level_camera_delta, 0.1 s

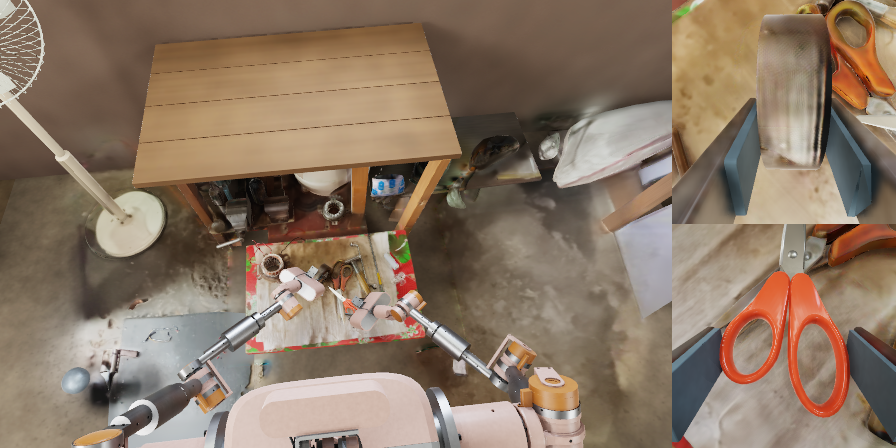R 39 1462 455, -43 84 33, 62 1 78, 65. L -102 1432 561, 34 81 47, 81 1 -59, 29. Camera 1516, -2 88 48, 100 2 0

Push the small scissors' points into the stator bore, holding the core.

R500500500500500500495 L500500500500500500496
